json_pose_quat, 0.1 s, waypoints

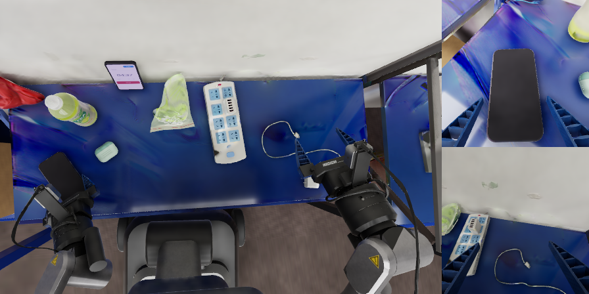R 338 -322 241, 79 20 -58, 25 -97 0, 101. L 207 323 23, 58 40 -71, 56 -83 -1, 95. Camera 297 -15 870, 3 -12 -99, 0 -99 12
{"right": {"position": [0.338, -0.322, 0.241], "rotation": [0.057, -0.883, -0.115, -0.452], "gripper": 0.101}, "left": {"position": [0.207, 0.323, 0.023], "rotation": [0.116, -0.884, -0.272, -0.362], "gripper": 0.095}}

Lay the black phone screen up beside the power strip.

{"left": {"position": [0.210, 0.327, 0.020], "rotation": [0.115, -0.881, -0.278, -0.366]}}
